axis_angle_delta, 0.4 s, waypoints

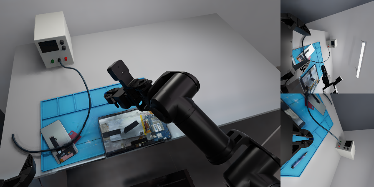R 669 47 64, 64 47 -60, 63 -78 6, 8. L 475 328 149, 92 -27 -27, -29 -96 -2, 94. Camera 153 81 659, 63 -19 -76, -29 -96 0

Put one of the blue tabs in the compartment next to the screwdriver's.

right position: 3.4 3.5 -3.9; rotation: 0.66 -0.01 -0.75 7.5; gripper: 0.0
